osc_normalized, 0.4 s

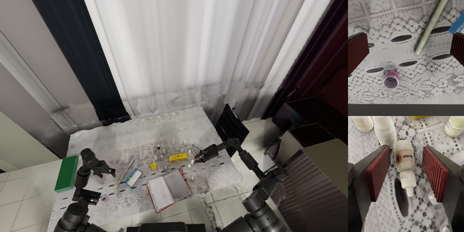R 529 -235 32, 4 64 -77, 100 -6 0, 37. L 377 462 121, 0 -2 -100, 2 -100 2, 86. Camera -74 -48 1244, 68 0 -73, -4 -100 -3

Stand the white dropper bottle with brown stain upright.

[-0.003, 0.001, -0.020, 0.000, 0.000, 0.000, 0.09, 0.000, 0.000, 0.000, 0.000, 0.000, 0.000, -1.00]
